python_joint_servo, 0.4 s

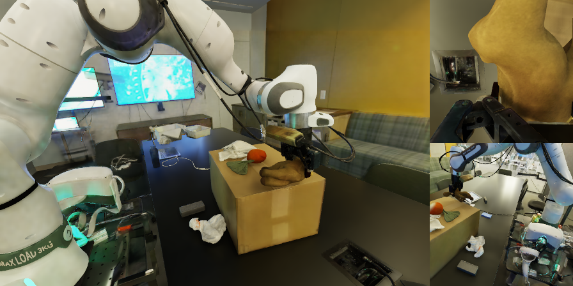R joints -1 38 -3 -88 3 132 -4, 732 -35 314, 9 0 -100, 1 100 1, 68. Camera 270 -430 613, 35 89 -31, 92 -38 -6
arm.servo_j([-0.010, 0.664, -0.048, -1.530, 0.048, 2.299, -0.076])
arm.gripper.move(0.068)

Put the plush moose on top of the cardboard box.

arm.servo_j([0.060, 0.728, -0.032, -1.411, 0.032, 2.254, -0.021])
arm.gripper.move(0.028)
